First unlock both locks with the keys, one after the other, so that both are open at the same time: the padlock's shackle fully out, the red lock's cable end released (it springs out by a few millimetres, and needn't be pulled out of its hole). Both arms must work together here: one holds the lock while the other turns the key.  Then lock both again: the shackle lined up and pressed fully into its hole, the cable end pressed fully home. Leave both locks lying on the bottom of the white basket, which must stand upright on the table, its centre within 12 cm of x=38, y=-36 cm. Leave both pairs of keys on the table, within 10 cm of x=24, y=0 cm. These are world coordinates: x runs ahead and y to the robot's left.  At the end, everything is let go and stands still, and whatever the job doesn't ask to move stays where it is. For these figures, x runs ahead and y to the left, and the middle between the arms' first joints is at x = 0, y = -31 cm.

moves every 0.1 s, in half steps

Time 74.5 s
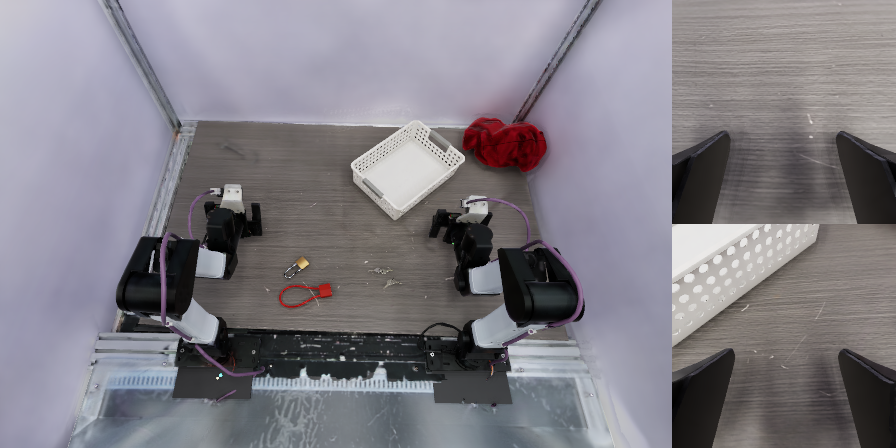C562 R585722378504523597600503496089 L435724381497539592600504501090

R495498496496496498460
R491498491494494495460
R478492479486484488460
R466484473480476483485
R451484464474466477489
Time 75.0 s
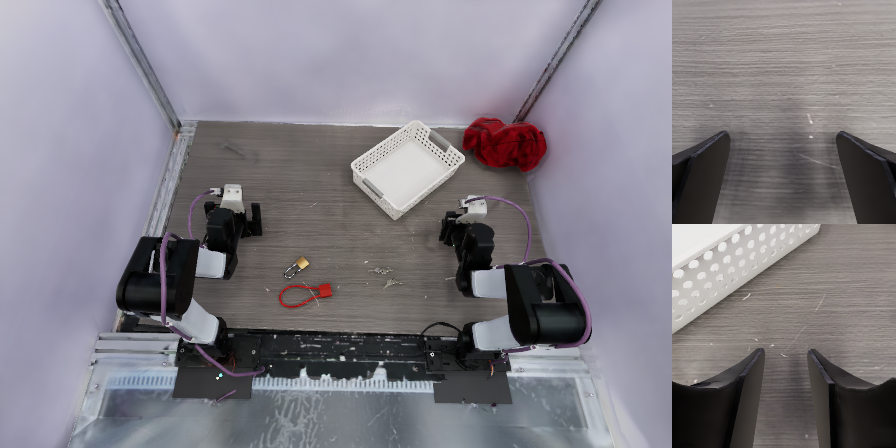C562 R585722376502528596600499498038 L435724381497539592600504501090

R441490459466460473500
R439498458460458472500
R440504455456458470500
R441510449454458471500
R443512445453458470500
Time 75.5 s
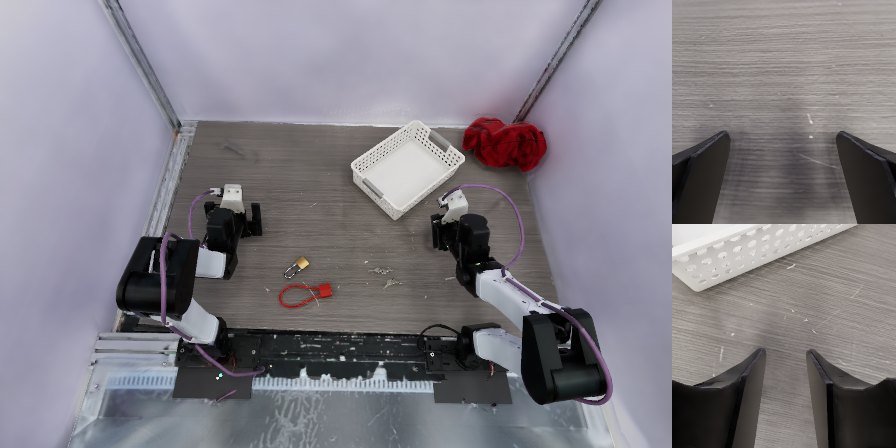C562 R574719368486548586596485524036 L435724381497539592600504501090

R443512442456458470500
R446508443459458471500
R449504443460458469500
R450498445462460471500
R451498446462460471500
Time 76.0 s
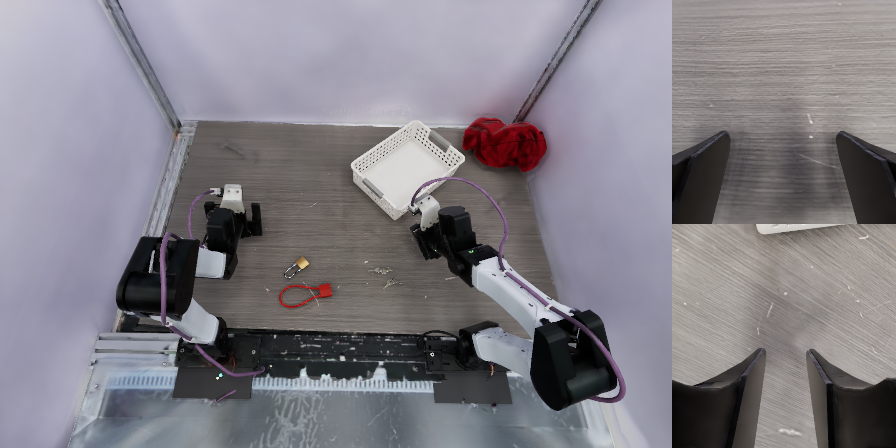C562 R563720358476570567583479551036 L435724381497539592600504501090

R456502446460462469500
R459506443459462468500
R462502444461464467500
R462500444464464467500
R463498445464464467500
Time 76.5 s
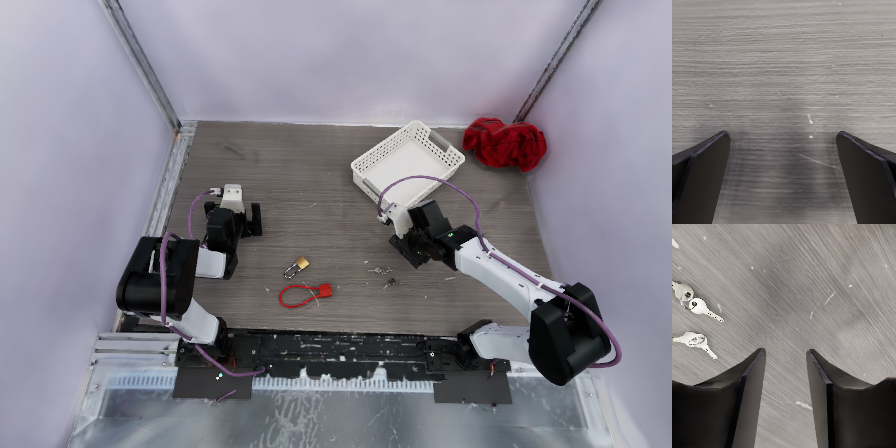C562 R554722349475586545567481572036 L435724381497539592600504501090

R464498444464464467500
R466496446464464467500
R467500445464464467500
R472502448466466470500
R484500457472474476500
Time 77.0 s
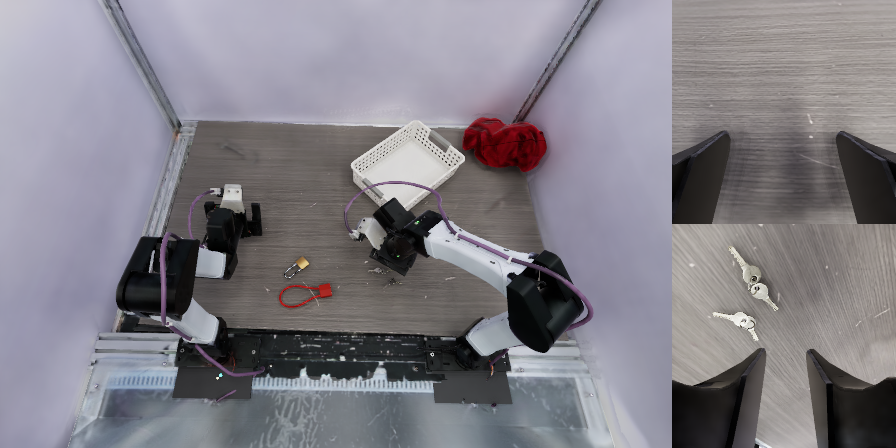C562 R545723340484597519544490589036 L435724381497539592600504501090

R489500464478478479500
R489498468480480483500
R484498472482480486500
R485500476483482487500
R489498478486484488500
